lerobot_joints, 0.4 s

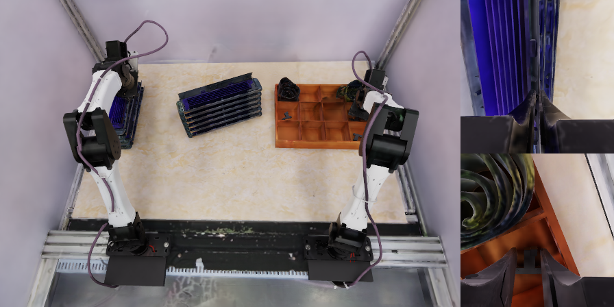R joints -15 122 85 -17 7 9, 484 -448 23, 51 -26 -82, -44 -90 1, 26. L joints 6 121 107 -42 -10 10, 506 393 125, 51 22 -83, 5 -97 -23, 4. Camera -184 -40 956, 48 6 -88, 3 -100 -6
{"right_j1.pos": -14.5, "right_j2.pos": 121.8, "right_j3.pos": 84.8, "right_j4.pos": -17.4, "right_j5.pos": 6.7, "right_j6.pos": 8.7, "right_grip.pos": 30, "left_j1.pos": 6.0, "left_j2.pos": 120.7, "left_j3.pos": 106.7, "left_j4.pos": -42.4, "left_j5.pos": -9.8, "left_j6.pos": 9.8, "left_grip.pos": 4}

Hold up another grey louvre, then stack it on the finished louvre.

{"right_j1.pos": -14.5, "right_j2.pos": 121.8, "right_j3.pos": 84.8, "right_j4.pos": -17.4, "right_j5.pos": 6.7, "right_j6.pos": 8.7, "right_grip.pos": 30, "left_j1.pos": 3.1, "left_j2.pos": 113.5, "left_j3.pos": 106.7, "left_j4.pos": -50.9, "left_j5.pos": -15.2, "left_j6.pos": 1.6, "left_grip.pos": 0}
